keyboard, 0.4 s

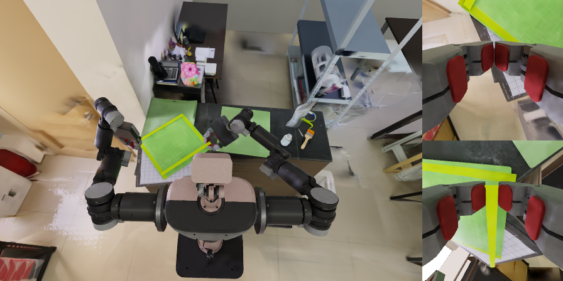R -11 1199 666, -44 89 10, 54 36 -76, 17. L -421 1118 602, 2 100 7, 95 0 -30, 11. Camera 1250, 1 87 50, 100 -1 0

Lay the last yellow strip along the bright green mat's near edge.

R> f18 q1 j1 L> x1
